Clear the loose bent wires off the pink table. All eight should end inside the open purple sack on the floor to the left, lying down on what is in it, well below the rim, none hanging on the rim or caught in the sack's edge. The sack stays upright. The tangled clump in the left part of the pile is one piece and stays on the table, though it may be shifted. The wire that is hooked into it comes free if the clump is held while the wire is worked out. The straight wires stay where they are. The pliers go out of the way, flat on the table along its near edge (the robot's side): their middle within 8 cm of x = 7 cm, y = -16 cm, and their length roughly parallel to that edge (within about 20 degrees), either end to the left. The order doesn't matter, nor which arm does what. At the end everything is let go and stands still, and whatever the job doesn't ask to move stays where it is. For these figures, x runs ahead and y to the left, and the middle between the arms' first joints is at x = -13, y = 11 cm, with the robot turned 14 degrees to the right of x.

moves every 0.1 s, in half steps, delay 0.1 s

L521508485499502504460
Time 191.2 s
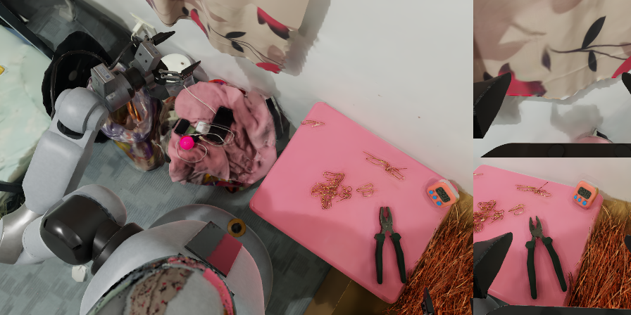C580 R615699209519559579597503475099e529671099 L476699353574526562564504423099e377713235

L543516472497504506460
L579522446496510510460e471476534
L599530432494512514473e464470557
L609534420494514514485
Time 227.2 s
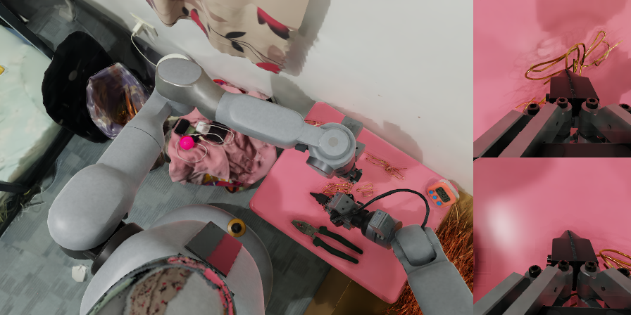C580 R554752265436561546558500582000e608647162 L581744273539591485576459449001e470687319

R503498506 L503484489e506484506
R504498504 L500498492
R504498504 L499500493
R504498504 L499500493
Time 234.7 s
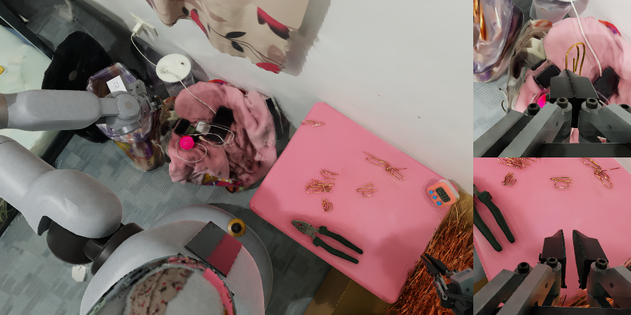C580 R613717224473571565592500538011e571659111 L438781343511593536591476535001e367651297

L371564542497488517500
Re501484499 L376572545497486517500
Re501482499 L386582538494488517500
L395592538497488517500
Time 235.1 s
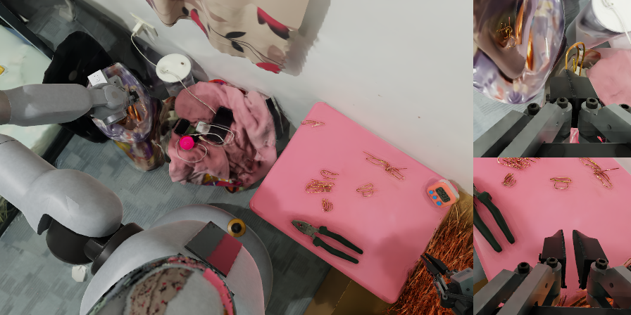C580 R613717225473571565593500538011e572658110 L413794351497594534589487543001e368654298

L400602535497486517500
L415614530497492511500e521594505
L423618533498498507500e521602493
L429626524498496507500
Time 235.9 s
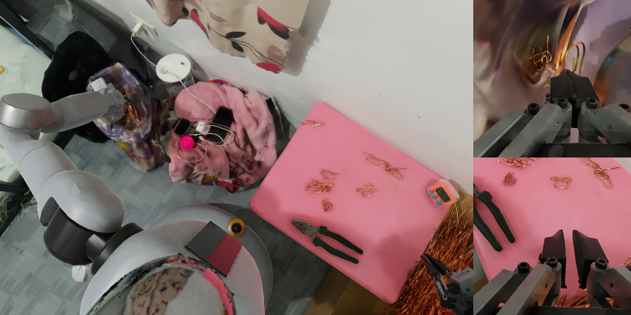C580 R613717225473571566593500538011e572657110 L390842362486595529588498548001e383692300

L470572512e560580481
L473546512e544556482
L477532502
L486514503
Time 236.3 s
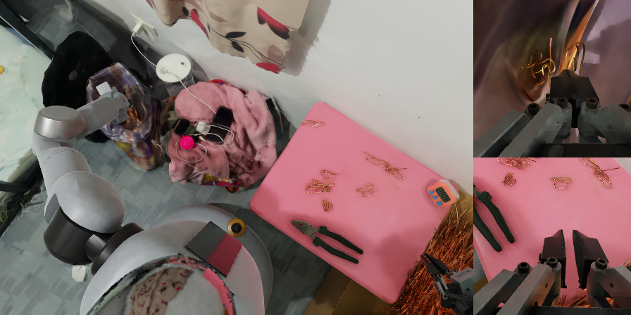C580 R613717225473571565592500538011e572655110 L387855364484594529587500549001e394706297

L494504503
hold
L501504496
L504504496
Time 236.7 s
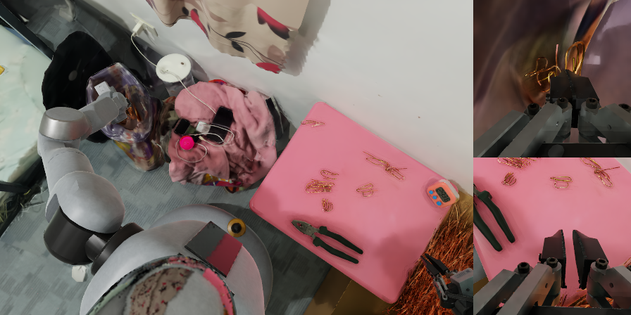C580 R613717224473571565593500538011e572655110 L386856365483594529587500549001e396708297

L504504496
L501502496
hold
hold
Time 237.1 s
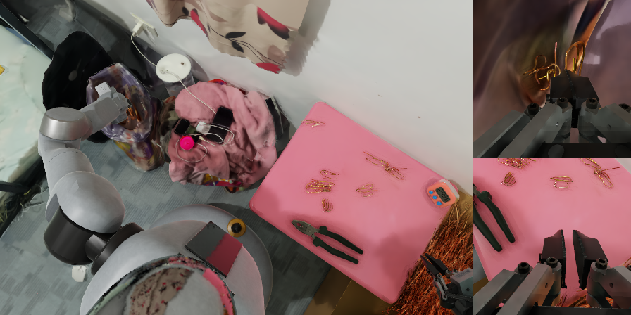C580 R613717224473571565593500538011e572655110 L386856365484594529587500549001e396708297

L501500499501500501530
L501498499501500501530
L503484497500500500523
L499468499500500500506
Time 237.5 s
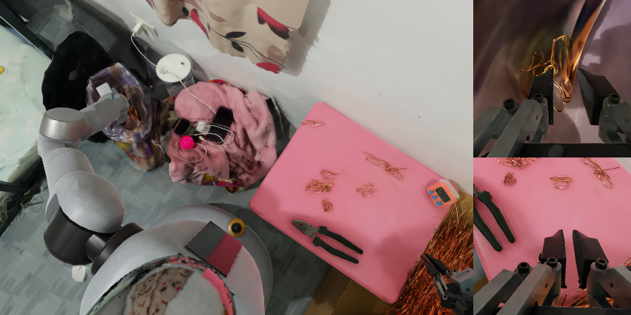C580 R613717224473571565593500538011e572655110 L387856364483594529587500549027e394707297

L507436496
L521414488501500496500
L537386484502502493500
L547374474502502493500
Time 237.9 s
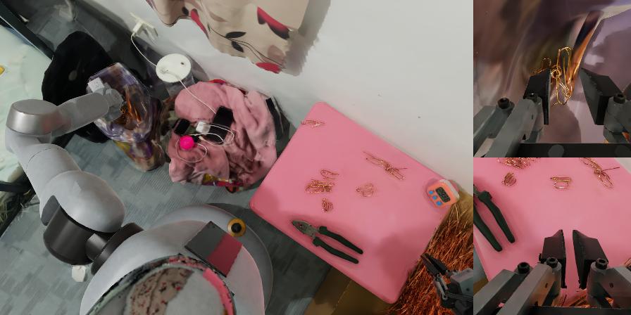C580 R613717224473571565593500538011e572655110 L385840364482594530587500550030e382693298

L566370470502502493500e436388492
L574374461500502492500e451396489
L593380460502506487500
L593386460502508487500
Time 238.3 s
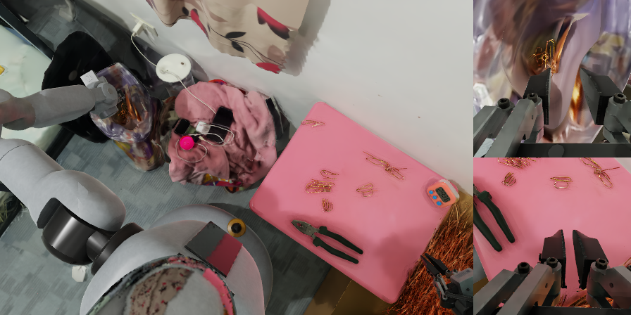C580 R613717224473571565593500538011e572655110 L394813359486594532587496550030e370670298

L608400453502512484500
L614406454503514483500
L624420449503514483500
L628428451503514483500
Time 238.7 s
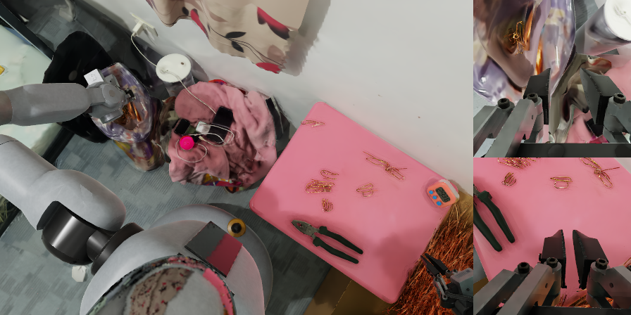C580 R613717224473571565593500538011e572655110 L413793351498594534589487543030e367653297

L634434451503512483500
L632434455503512483500
L635436452503512483500
L632438455504512485500
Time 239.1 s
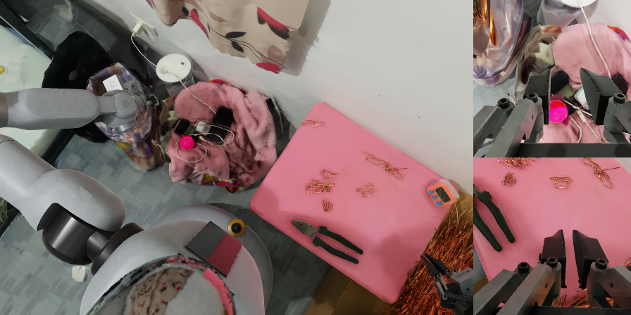C580 R613717224473571565593500538011e572655110 L439780343511593536591476535030e367651297

L635438452503512483500
L634438457503512483500
L635436458504520485500
L635436458507528487500
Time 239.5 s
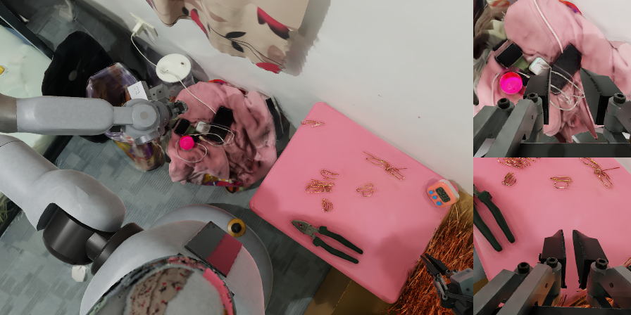C580 R613717224473571565593500538011e572655110 L465768334524590537591466525030e368660298

L634438460510536487500e520590500
L634440460511542489500e527596499
L626444464511542489500
L632440467513542487500
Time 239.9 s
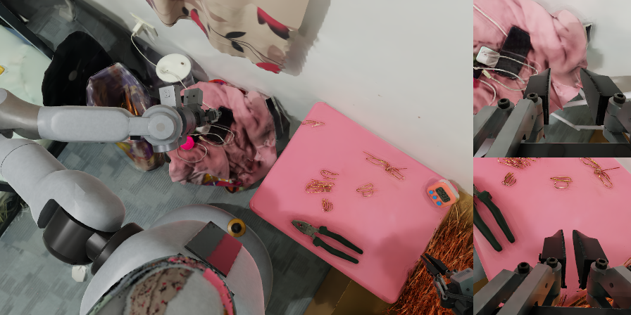C580 R613717224473571565593500538011e572655110 L492756326540585534591458496030e374677300

L629442467513544490500
L632446467513546490500
L628452476516548490500e579572518
L626460478516554490500e582560521
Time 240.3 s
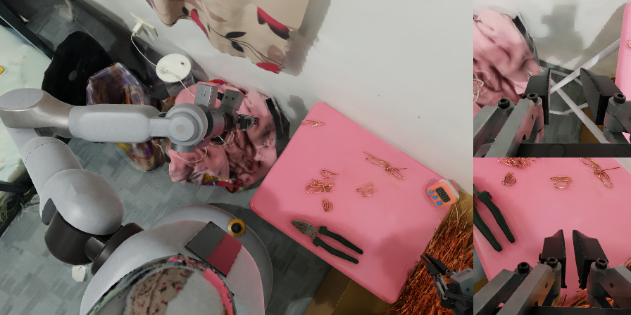C580 R613717224473571565593500538011e572655110 L520745318557578525580455461030e389692305

L605472487515554507500
L581484497519550526500
L572488500522550529500
L566494502521550530500e614374609
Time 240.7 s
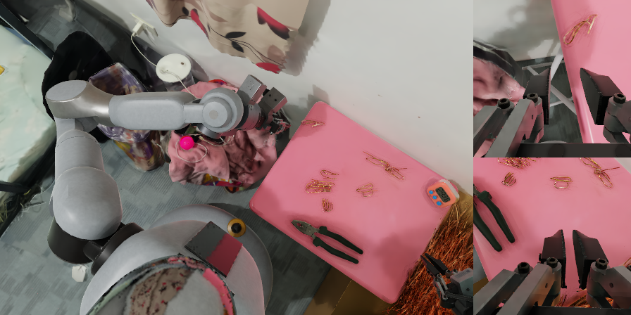C580 R613717224473571565593500538011e572655110 L538741314558581512562465430030e408700312

L555504508521550530500e613276625
L548506523526552533500e632226595
L536510526525548531500e641242547
L532506533525542529500e640272503
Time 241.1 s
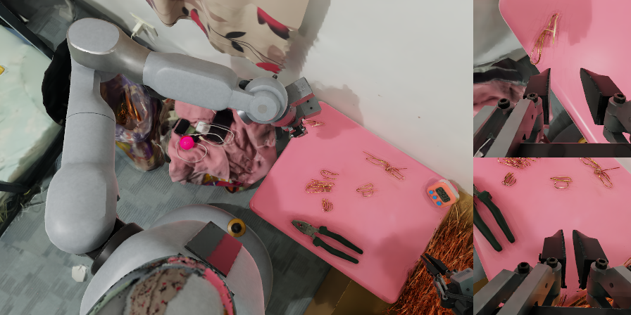C580 R613717224473571565593500538011e572655110 L552742309542591501531487406030e434664332

L519502537518526519500
L514502523511516511500
L507502513506506506500e536454485
L507498504e517476492
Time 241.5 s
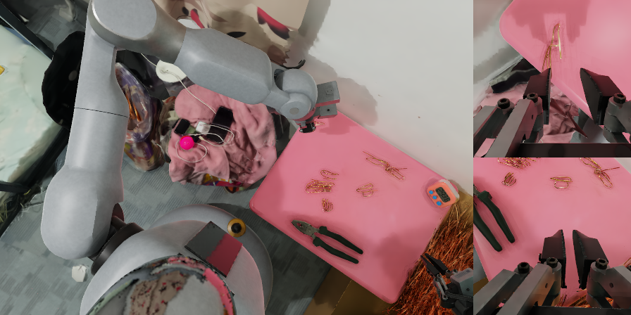C580 R613717224473571565593500538011e572655110 L555743313530595503514499401030e453636331

L501500504
hold
L504498499
L504498499
hold
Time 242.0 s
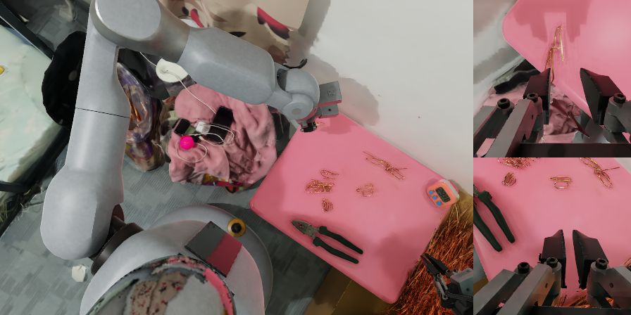C580 R613717224473571565593500538011e572655110 L556743313530595504513501401030e455633330

hold
hold
L504514501500500500484
L510530502500500500484
L508540500500500500489e533494491
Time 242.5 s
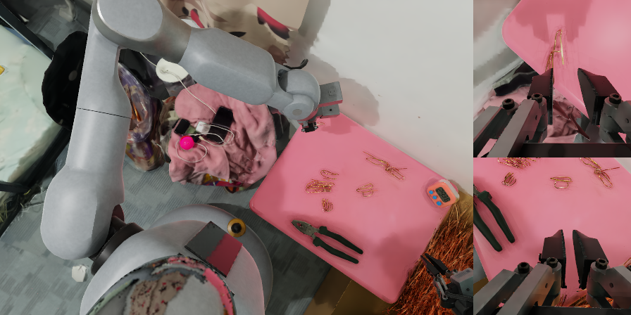C580 R613717224473571565593500538011e572655110 L557743314530595505513501401025e455633330

L507540502e537484486
L504528507
L503520506
L501512501e524478488
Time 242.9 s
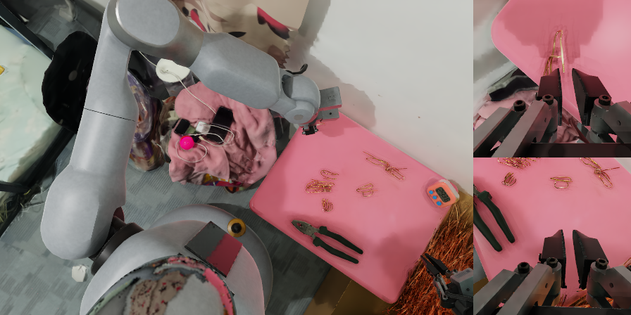C580 R613717224473571565593500538011e572655110 L559751314530595505513501401015e462632328

L500508500e526466483
L500502506
L499502504
hold
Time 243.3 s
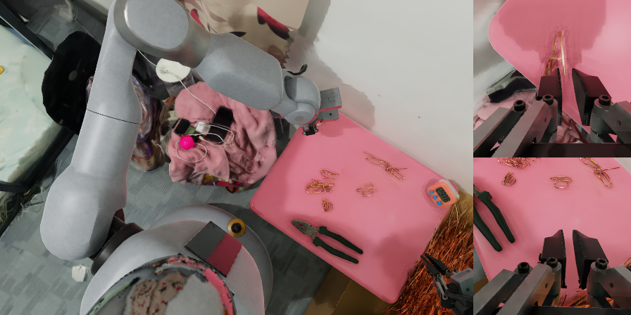C580 R613717224473571565593500538011e572655110 L559752314530595505513501401015e465628327

hold
hold
L500500500499500501486
L500500500499500501486
L500500503500500500493
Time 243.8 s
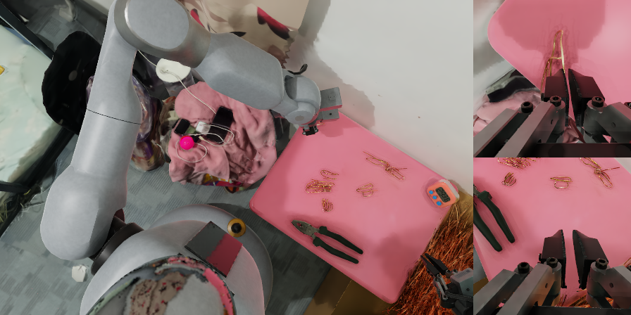C580 R613717224473571565593500538011e572655110 L559752314530595504513500401004e465628327

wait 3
L499494499
L500488500
L500472500
L500458500e502452484
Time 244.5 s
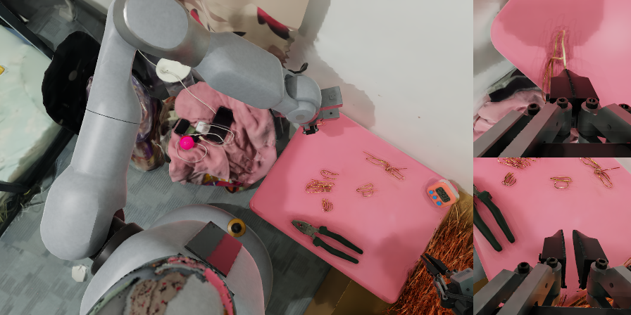C580 R613717224473571565593500538011e572655110 L559750314530595504513501401001e465627326

L501450499e500442480
L500450500
L497474497
L500492497
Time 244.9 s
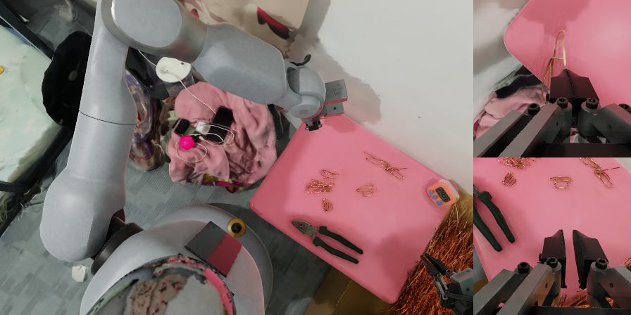C580 R613717224473571565593500538011e572655110 L559741314530595505513501401001e464619324

hold
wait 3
L487498498496490493500
L479496498492478486500
L459496498485462479500
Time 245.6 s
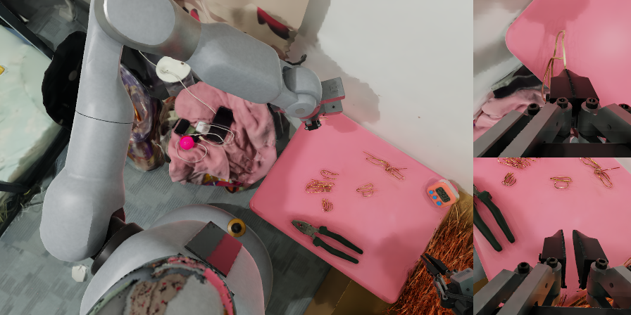C580 R613717224473571565593500538011e572655110 L558740314534594504519498402001e459619325

L449494494481450471500e398520527
L436498492481448471500e385536525
L434502486479450473500
L429508490476448470500
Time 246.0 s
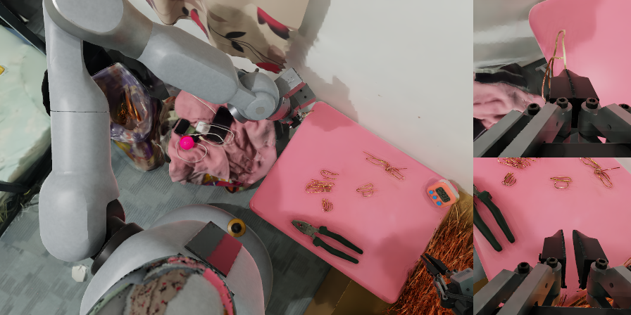C580 R613717224473571565593500538011e572655110 L548739316551586509551479417001e438624329

L424512493478448469500
L404524499480446480500
L392528501480446488500e383568480
L380538511482448498500e387564470
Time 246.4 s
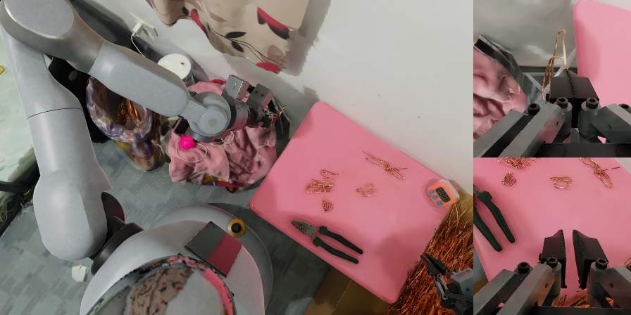C580 R613717224473571565593500538011e572655110 L531741318561577521573457447001e414636329

L371544517482448507500
L372546521484452510500
L371552525486456508500
L371556528487456510500e409540441
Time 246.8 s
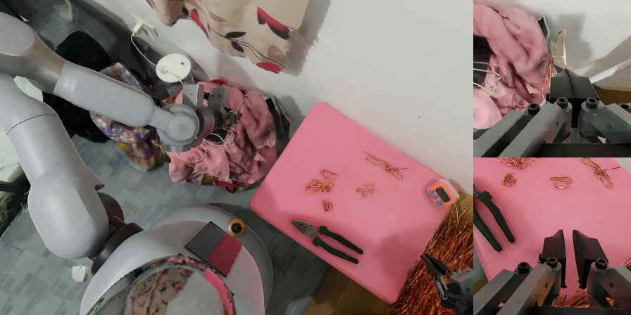C580 R613717224473571565593500538011e572655110 L504750323548582532588455483001e393645321

L371556531487456510500e415538438
L375554535487456507500
L372556541489456508500
L371560542493468513500
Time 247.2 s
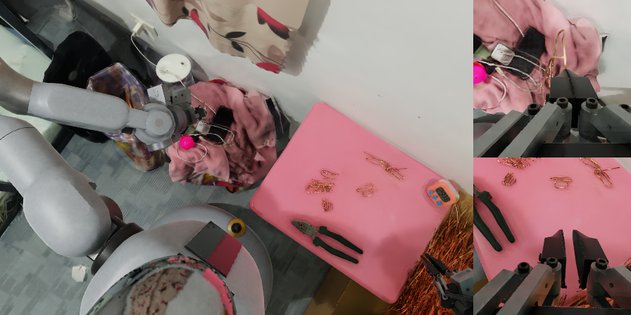C580 R613717224473571565593500538011e572655110 L477762330531588536591461517001e377651309

L372560543496482515500
L369560546496486515500
L368560548498486516500
L366562549498486516500
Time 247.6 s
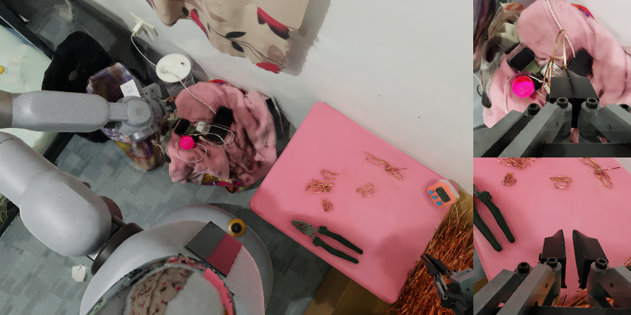C580 R613717224473571565593500538011e572655110 L452774338518592536591471530001e368652299

L368562548497488517500
L366562549497486517500
L366564549497486517500
L369572549498486518500
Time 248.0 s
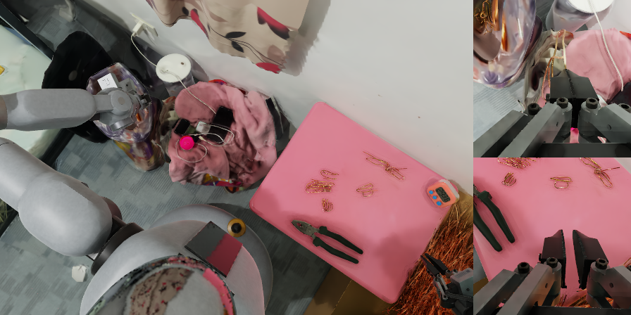C580 R613717224473571565593500538011e572655110 L426786346505594535590481539001e366652296

L376580548498488518500
L385592542497488520500
L389602541497488520500e552552553
L406612541500494514500e549576539
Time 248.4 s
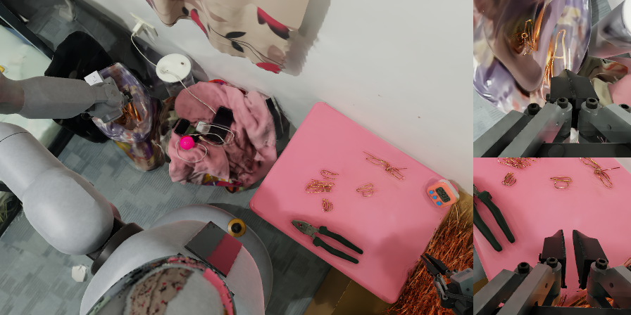C580 R613717224473571565593500538011e572655110 L406802353493595532588491547001e374653305

L410630534500496508500e555594533
L423636524498500510500
L436632526500498508500
L459624523500500506500e555626488
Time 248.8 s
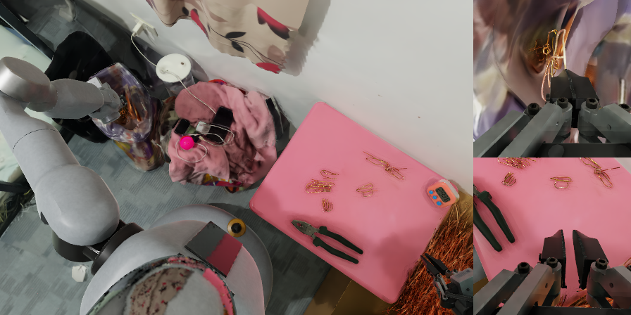C580 R613717224473571565593500538011e572655110 L391831358487595529587497549001e387674313

L460610525501500507500e543626464
L462588521503496506500
L471572519
L476546518
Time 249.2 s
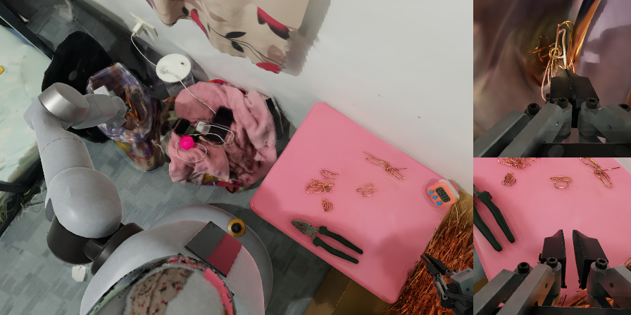C580 R613717224473571565593500538011e572655110 L387854359485595528587499549001e398697309

L479528515503500506500e516550465
L486510514e502528476
L493502507
L497500503
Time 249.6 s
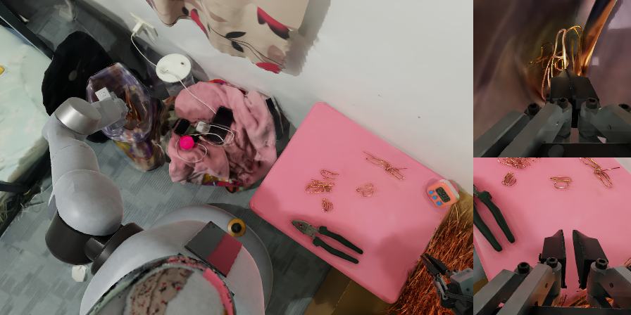C580 R613717224473571565593500538011e572655110 L385859361483594529587501549001e402706304

hold
hold
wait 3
L500498500500500500530
L500496500500500500530
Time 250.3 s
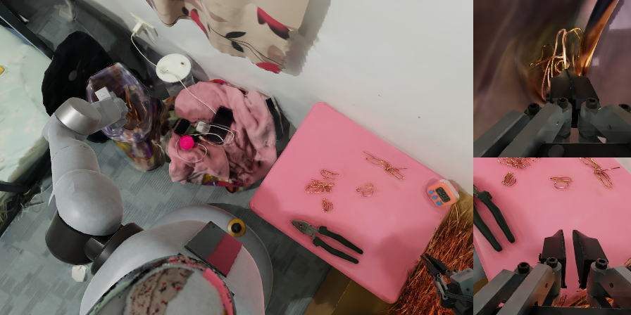C580 R613717224473571565593500538011e572655110 L384859361483594529587501549004e401706304

L503482500500500500523
L504468501501500499506
L511438497e428438500
L519418488e410418496
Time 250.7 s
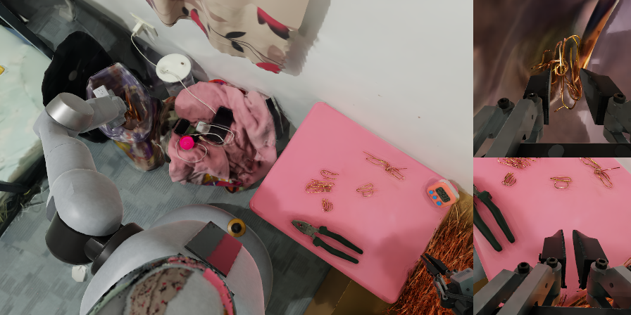C580 R613717224473571565593500538011e572655110 L384853362482594530587501549030e396699305

L536390488500498492500
L548376481499502490500
L560370478500504492500
L570374474500502492500
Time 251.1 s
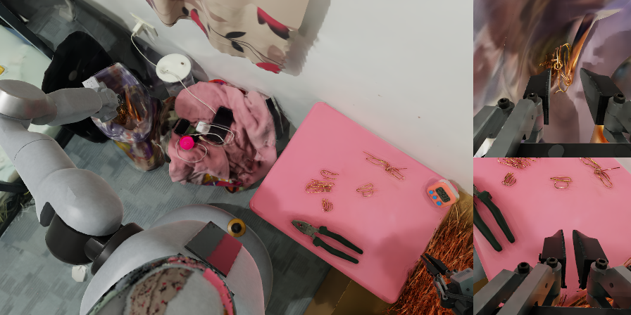C580 R613717224473571565593500538011e572655110 L386829361483594531587499550030e379679304

L587382466500504489500
L590384469502506490500e459422473
L602394462502510487500
L611402459503512483500
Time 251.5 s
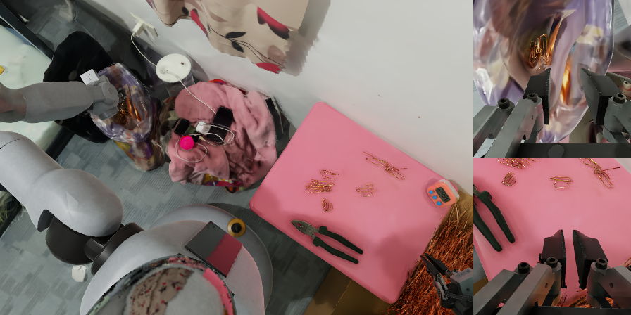C580 R613717224473571565593500538011e572655110 L400805356488594532588494548030e370660300

L615416452502514482500
L624422455503514480500
L628432454503512483500
L628436454503512486500
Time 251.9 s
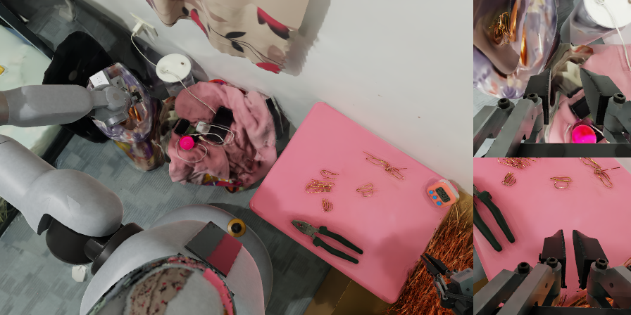C580 R613717224473571565593500538011e572655110 L422788348502594535590483540030e367651297

L632438452503514483500
L632438452503514483500
L631440454503512483500
L632440455503512483500
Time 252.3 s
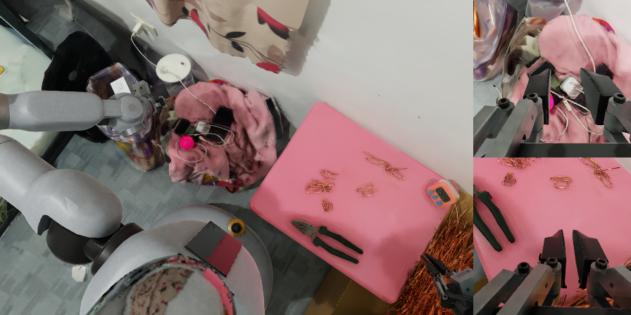C580 R613717224473571565593500538011e572655110 L447776340514592537591473532030e367652298

L629440455504516485500
L631440457504520485500
L629440458507530487500
L632440461511540489500e524566513
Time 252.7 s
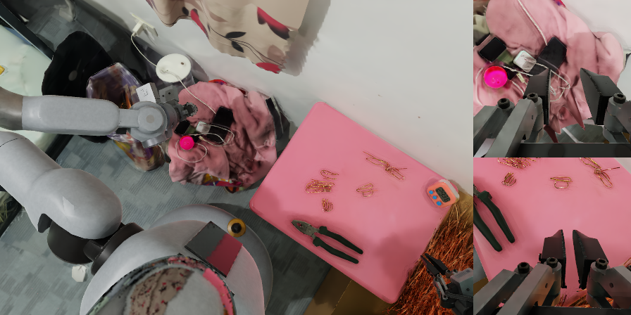C580 R613717224473571565593500538011e572655110 L473764332528588537591463519030e371661301

L629442461511544489500e530574513
L625446459510542490500
L625446465511542492500
L629444467513544490500
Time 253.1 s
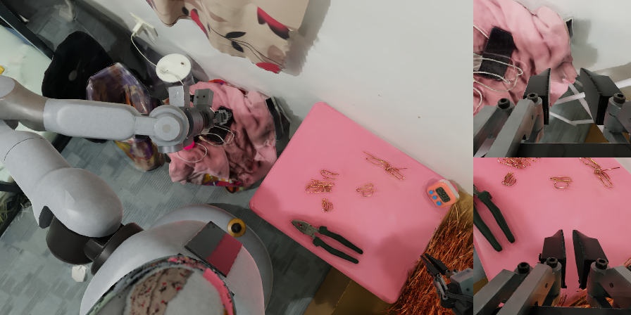C580 R613717224473571565593500538011e572655110 L500753324545583533589457487030e379674306

L628450468514544489500
L626456469513544490500
L624466466514548492500e580564522
L622470471518550493500e586560520
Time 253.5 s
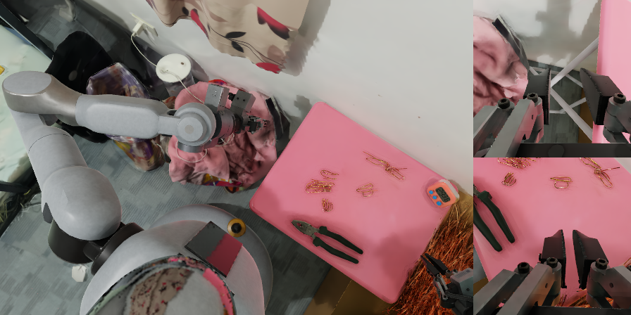C580 R613717224473571565593500538011e572655110 L527743316560577522576454453030e393686312

L611482470518554499500
L605486473521558502500
L599496476521556502500
L598502475521556502500
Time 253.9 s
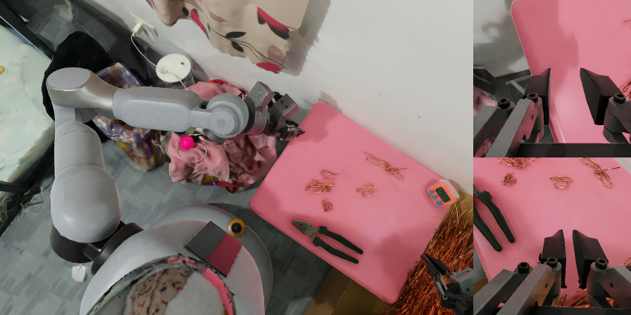C580 R613717224473571565593500538011e572655110 L551738308568573505547462420030e412693318

L592508477523558503500e598448550
L592510477523558503500e607400564
L589514486525556503500
L588514484525556503500
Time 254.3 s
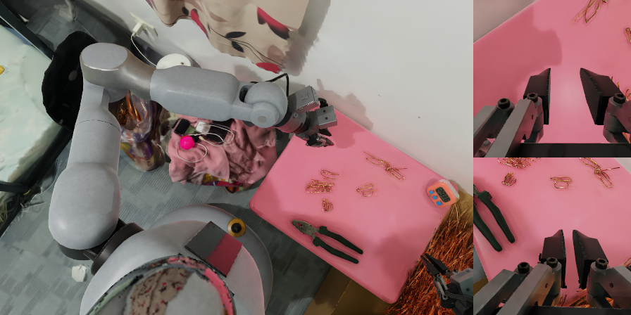C580 R613717224473571565593500538011e572655110 L572739299566574487506477403030e434682327

L587516483524556505500e630412513
L591512487525556503500
L581512494521548502500
L571510498518540502500
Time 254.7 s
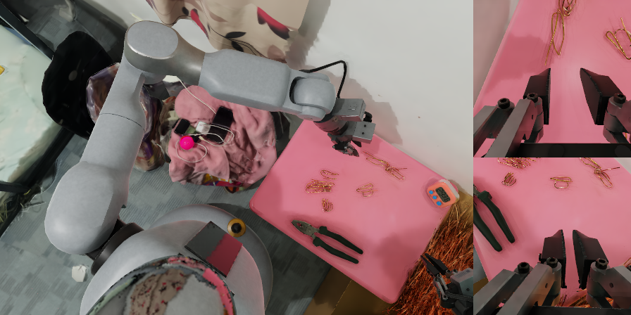C580 R613717224473571565593500538011e572655110 L590741292556578472464493407030e461666329

L548510506514526503500e580444476
L535504505510518502500e558454480
L515504513507508502500
L504502510
